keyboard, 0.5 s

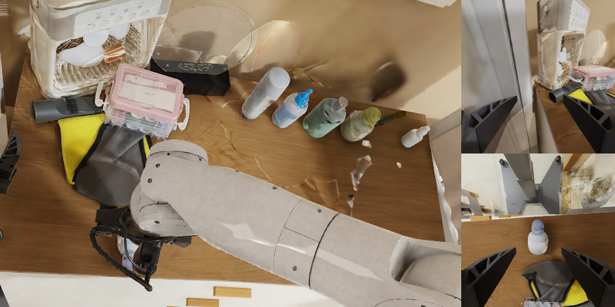R 130 797 195, 0 100 0, -100 0 6, 79. L -118 774 333, 22 29 93, 97 3 -24, 90. Camera 873, 32 87 39, 94 -34 0

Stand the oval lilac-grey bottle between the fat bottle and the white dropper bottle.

R> a1 f48
